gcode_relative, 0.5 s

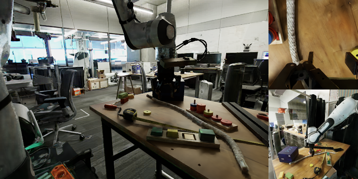R 579 86 85, 5 -2 -100, -90 44 -6, 56. Camera 62 -300 259, 63 75 -21, 76 -65 -2

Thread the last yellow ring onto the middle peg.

G91 G1 X-29.7 Y43.0 Z-22.5 A0.3 B1.4 C-2.0 S55.0
